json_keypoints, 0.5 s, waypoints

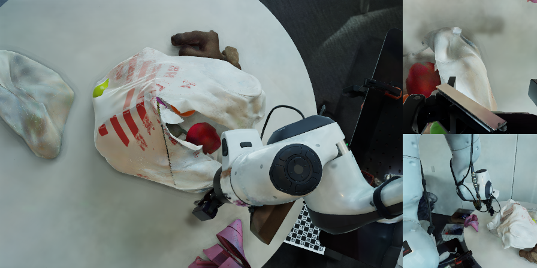R 469 318 195, 27 15 -95, 20 96 21, 88. Camera 472 361 1045, 7 -16 -98, -91 -41 0
{"arm": {"points": [437.0, 300.0, 309.5, 458.5, 266.1, 184.3, 480.5, 369.3, 206.5]}}

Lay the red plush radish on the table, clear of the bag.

{"arm": {"points": [480.4, 254.9, 310.9, 501.0, 223.2, 184.9, 508.3, 329.0, 205.8]}}
